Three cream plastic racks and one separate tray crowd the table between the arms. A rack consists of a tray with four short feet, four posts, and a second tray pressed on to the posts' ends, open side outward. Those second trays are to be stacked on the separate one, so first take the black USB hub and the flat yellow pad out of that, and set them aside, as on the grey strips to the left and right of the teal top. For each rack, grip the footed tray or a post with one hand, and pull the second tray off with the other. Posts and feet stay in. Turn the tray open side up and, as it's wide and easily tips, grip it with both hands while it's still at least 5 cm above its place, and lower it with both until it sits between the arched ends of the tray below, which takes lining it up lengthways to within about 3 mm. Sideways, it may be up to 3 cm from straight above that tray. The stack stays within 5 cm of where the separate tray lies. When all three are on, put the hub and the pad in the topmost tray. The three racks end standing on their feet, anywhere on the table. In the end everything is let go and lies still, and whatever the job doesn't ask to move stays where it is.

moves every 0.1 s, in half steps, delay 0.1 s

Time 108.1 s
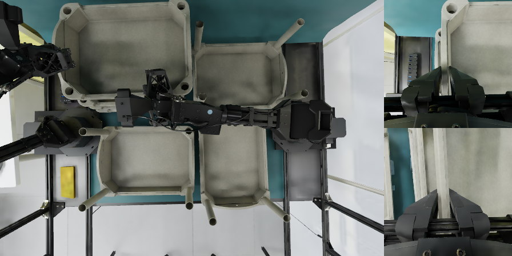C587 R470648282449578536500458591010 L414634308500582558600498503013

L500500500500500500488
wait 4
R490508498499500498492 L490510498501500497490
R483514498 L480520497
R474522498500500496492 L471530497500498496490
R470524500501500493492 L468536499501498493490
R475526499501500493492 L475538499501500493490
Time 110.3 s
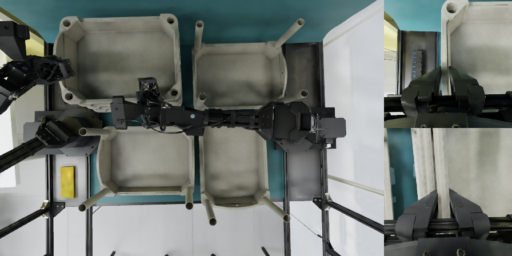C587 R462664282448578536501459591010 L405648307498582557600500504013

R508510503496500502492 L507520505
R508506503 L507516505
R508502503497500499492 L507514505499500498490
R507500501 L506512503
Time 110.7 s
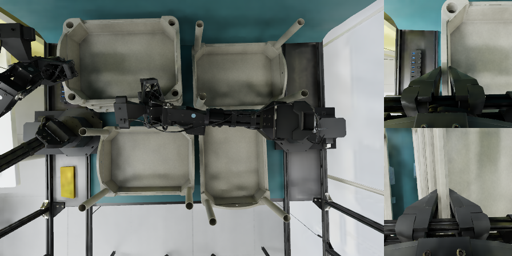C587 R462666282447577535501459591010 L406650307498582557600500504013

R507498501 L505512502
R506498499 L504510500
R507498501 L504508500
R506498499 L504508500
R506498499 L504508500
R507498501 L504508500
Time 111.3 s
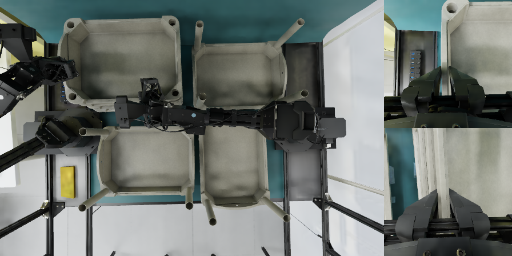C587 R462667282448578535501459591010 L406651307498582557600500504013

R505498502 L503508501
R503496501 L502506499
R502496499
hold
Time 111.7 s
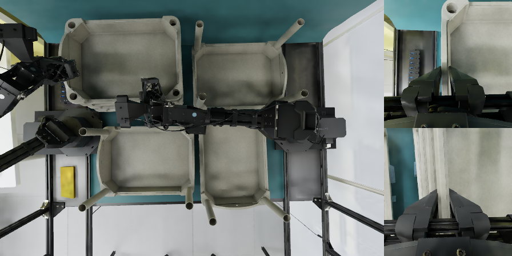C587 R463667282448578534500460592010 L407651307498582557600499504013

hold
L500504500
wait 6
R498498501498500501520 L497502499498500501520
R498498501498500501520 L499502498498500501520
R499498503501498502514 L498500501500500500515
R497496504 L496490502
R497496504 L496490502
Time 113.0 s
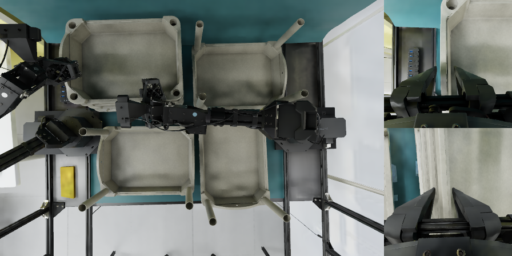C587 R463667281448579533501462592028 L407653307498584555600500504031

L496492502
L498494501
R501494497502500499517 L501488502502500499510
R500488496500500500517 L501482502500500500510
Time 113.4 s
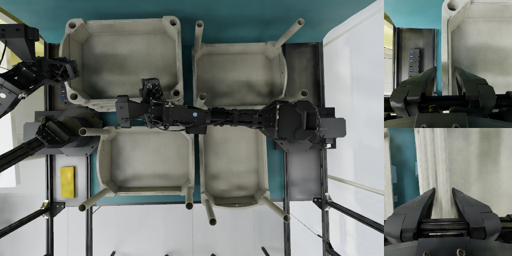C587 R463667282447578533500461592031 L407653307498583555600500504034

R503468485501500497523 L500462500501500502514
R506448472499500498515 L499446498499500503509
R511426460499500498508 L474428507499488498506
R514418452 L453416513500478496500
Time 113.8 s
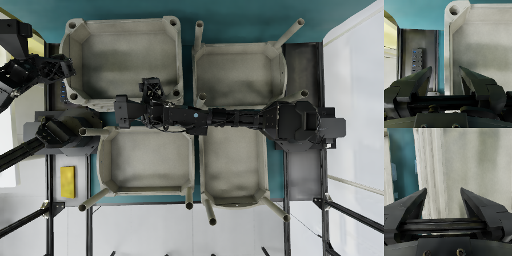C587 R465662280450580534501461592057 L406647307497584555600501505049

R528420458 L410446522497464495509
R543428471 L383480522492458497508
R554444483 L380536520479464504511
R560464489 L392576518469472505508
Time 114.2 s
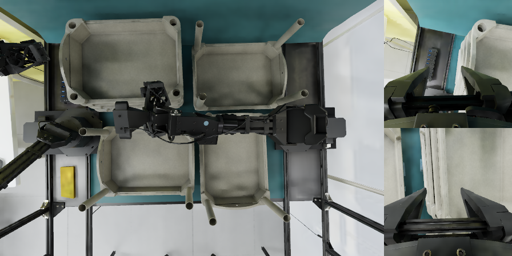C587 R470649275449579534500461592058 L389640310486586550597501524060

R560478489 L417614514462488501511
R557484488 L431636511459498499507
R557488488 L454650508461510493505
R555490489 L469658505463518490500
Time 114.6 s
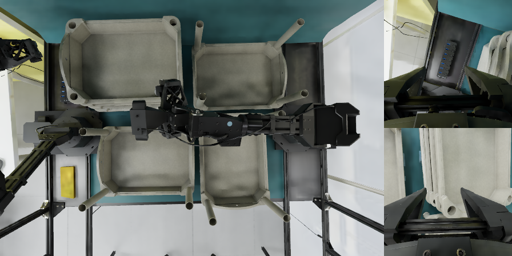C587 R481643274449579534501461592058 L374659312481594529595510529072

R554492488 L482662500470524486500
R553494489501498502500 L487662497474524484500
R549498490 L495652487478520484500
R547500491499498503500 L501644477478518484500
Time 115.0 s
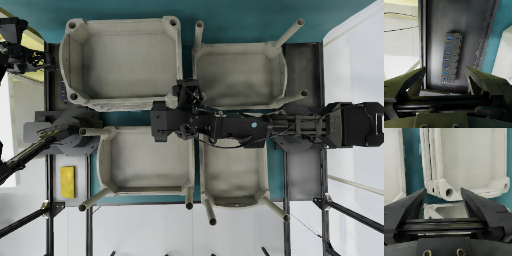C587 R492639273448578534501460592058 L369687313491599512599508512073

R534506491 L510602472482512487500
R521510493 L513566469485506488500
R508516494 L511530478492500493500
R499520494 L507512487
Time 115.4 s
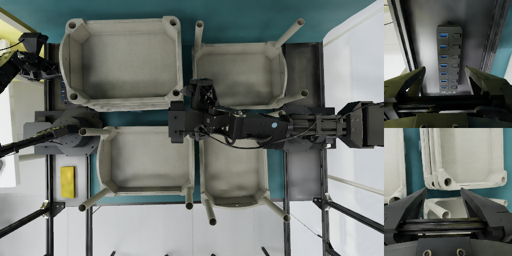C587 R498637273446577534501461592058 L370704309498600501600502503073

R495518494 L505504493
R495518494 L506502495
R494520497 L506502495
R493518495 L506502495
R494516497 L504500495
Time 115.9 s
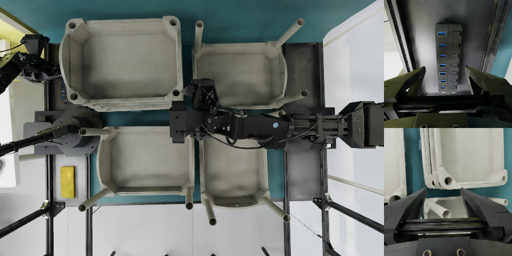C587 R499637273446577534501461592058 L370705308499600500600501503073

R494516497
R496512497
R497508499
R497506499
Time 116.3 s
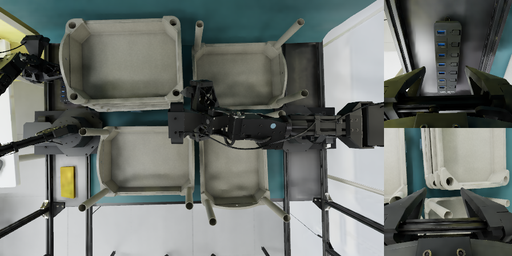C587 R498638272446578533501461592058 L371705308499600500600501504073

hold
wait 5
L502506499498502501500
L504512495498504501500
L506524490499506503500
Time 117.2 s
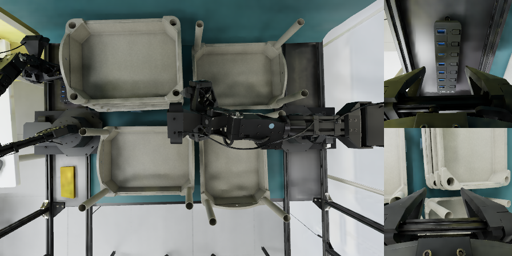C587 R498639272447578533500461592058 L371705307499600500600501504073

L506532490499506503500
L505538493
L503538496
L502532499
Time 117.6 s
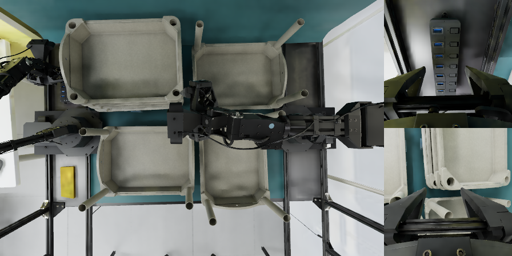C587 R498639272447578533500461592058 L371710306498600501600502502073

L502526499
L502516499
L501510497
L501506497
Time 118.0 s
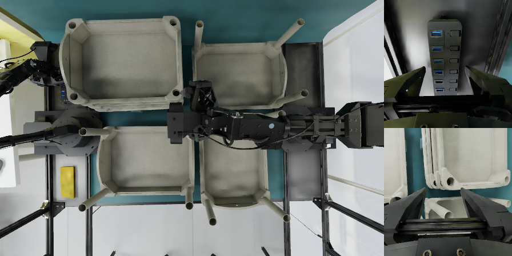C587 R498639272447578533500461592058 L371713306498600501600502502073

L503504496
L502504499
L501504497
hold
hold
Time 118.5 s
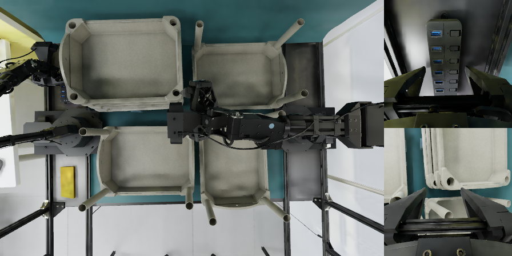C587 R498639272447578533500461592058 L371714306498600500600502502073

hold
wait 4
L500500500500502500460
L500500500500500500460
L500500500500500500460
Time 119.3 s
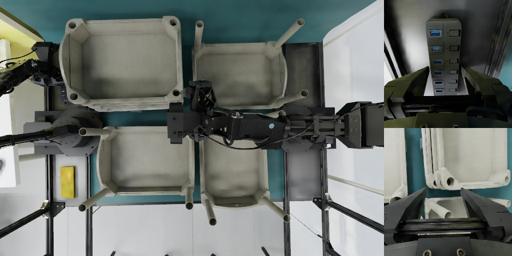C587 R498639272447578533500461592058 L371714306498600500600502501053

L500500500500500500460
L501500502500500500460
L500500500500500500460
hold
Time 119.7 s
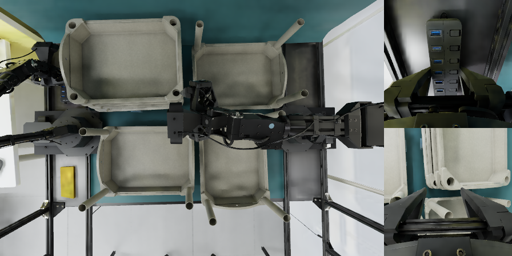C587 R498639272447578533500461592058 L372714306498600500600502501047

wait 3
L500492500
L500486500
L502460495497500499490
L502438495497500499490
L504404491492498497490
L508380489487496497490
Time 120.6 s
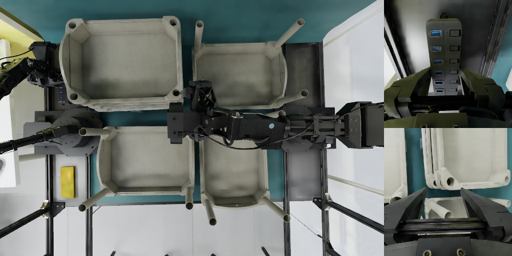C587 R498639272447578533500461592058 L372708303499600495600501501047

L512352501492494497490
L514334518500494500490
L518324527505494502490
L525322527510494502490
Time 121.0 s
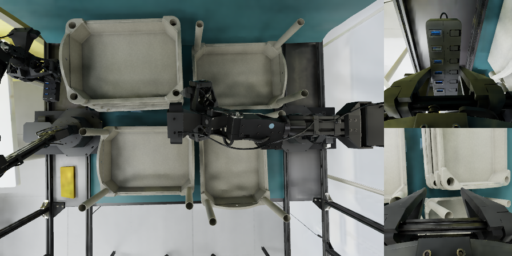C587 R498639272447578533500461592058 L374684303500599489600500505047

L540324525515498503490
L551326521517500502490
L574336518519506502490
L591344514518508500490
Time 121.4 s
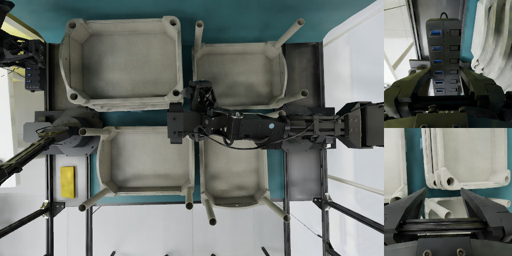C587 R498639272447578533500461592058 L382655306499600495600502506047

L620374514515512494490
L637400517512514492490
L655444517504514491490
L663474515498512492490
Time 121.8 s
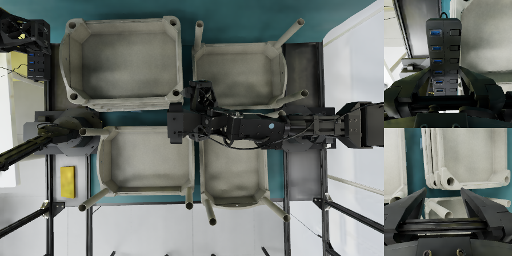C587 R498639272447578533500461592058 L403635309501600502600499501047

L666506511495508496490
L665524509496504497490
L661540507499500498490
L657550504502498499490
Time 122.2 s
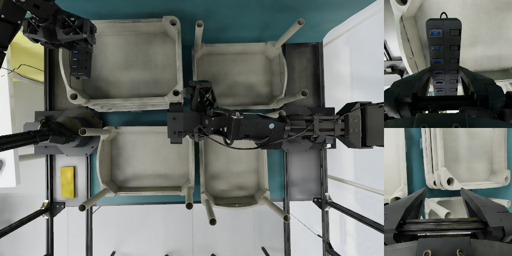C587 R498639272447578533501461592058 L432639311502600497600498497047

L653564504505494497490
L646572503510492497490
L604576509510492497490
L564578514509496495490
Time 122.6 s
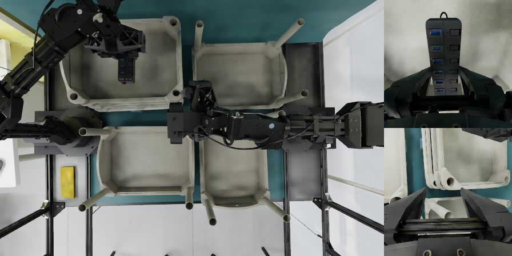C587 R498639272447578533501461592058 L458653310501600498600499501047

L519564510504496500490
L495554503500496504490
L490528498
L492512497
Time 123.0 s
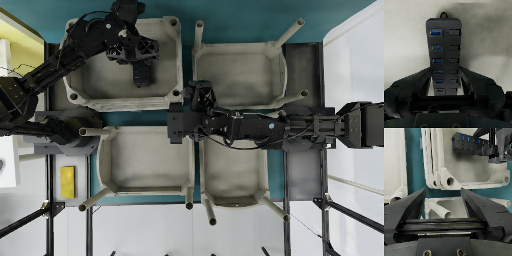C587 R498639272447578533501461592058 L462665311500600499600501503047

L494500501502498499528
L496494502502498499528
L496490502502500499523
L497488504502500499505
